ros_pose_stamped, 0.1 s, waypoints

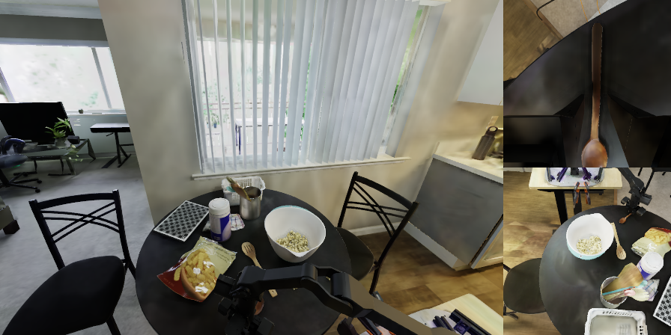R 292 433 20, -3 9 -100, 73 68 4, 28. Camera -83 519 810, 87 -25 -42, -27 -96 1
pose: {position: {x: 0.2922, y: 0.4333, z: 0.0204}, orientation: {x: -0.397, y: -0.916, z: -0.036, w: 0.032}}
gripper: {position: 0.0278}

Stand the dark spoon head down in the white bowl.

pose: {position: {x: 0.2930, y: 0.4345, z: 0.0127}, orientation: {x: -0.399, y: -0.916, z: -0.038, w: 0.033}}
gripper: {position: 0.0000}
